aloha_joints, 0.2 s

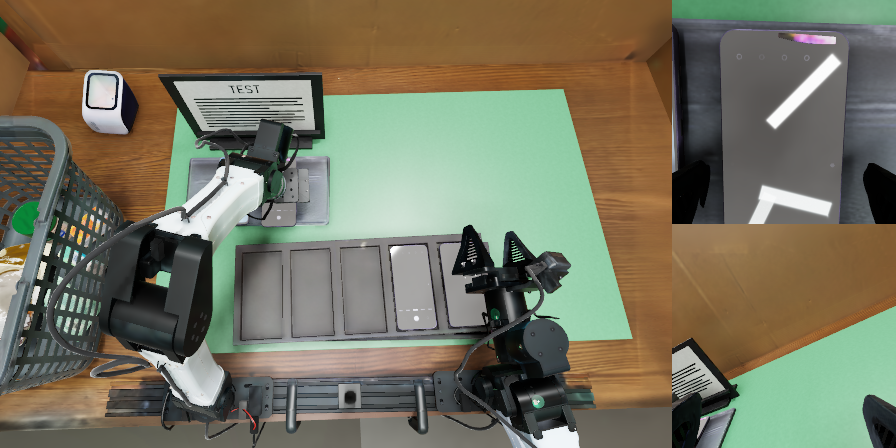R joints 10 1 0 -1 8 28, 246 -230 193, 100 4 0, 3 -88 -48, 95. L joints -16 111 71 -31 -6 -16, 411 145 40, 35 0 -94, -1 -100 0, 94. Camera 66 32 791, 33 -1 -94, -3 -100 0
[-0.272, 1.941, 1.246, -0.544, -0.100, -0.287, 0.98, 0.179, 0.014, -0.003, -0.021, 0.143, 0.497, 1.00]

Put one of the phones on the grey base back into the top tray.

[-0.272, 1.942, 1.242, -0.545, -0.099, -0.282, 0.99, 0.179, 0.014, -0.003, -0.021, 0.143, 0.497, 1.00]
